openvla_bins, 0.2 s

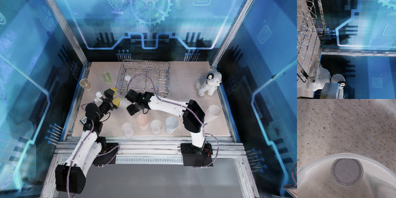R -81 55 931, -26 16 95, 79 -53 31, 81. L -191 -25 844, 55 -71 44, 0 -53 -85, 93. Camera 957, 0 -50 -87

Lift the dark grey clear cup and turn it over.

133 122 115 120 129 122 203 128 128 128 128 128 128 255
